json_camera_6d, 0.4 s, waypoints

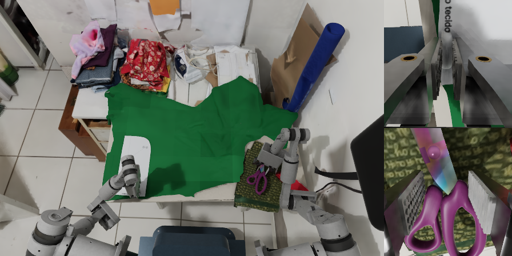R 324 194 1254, -3 53 85, 89 40 -22, 39. L -250 294 1229, -7 56 83, 8 -82 56, 8. Camera 1256, -1 -47 -88
{"right": {"position": [0.324, 0.194, 1.254], "rotation": [0.458, -0.749, 0.480, 0.889, 0.404, -0.218], "gripper": 0.039}, "left": {"position": [-0.250, 0.294, 1.229], "rotation": [-0.995, -0.103, -0.017, 0.076, -0.823, 0.562], "gripper": 0.008}}

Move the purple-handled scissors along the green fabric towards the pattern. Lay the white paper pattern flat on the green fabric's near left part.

{"right": {"position": [0.207, 0.155, 1.269], "rotation": [0.313, -0.793, 0.522, 0.943, 0.325, -0.072], "gripper": 0.000}, "left": {"position": [-0.250, 0.294, 1.229], "rotation": [-0.995, -0.102, -0.017, 0.075, -0.823, 0.563], "gripper": 0.000}}
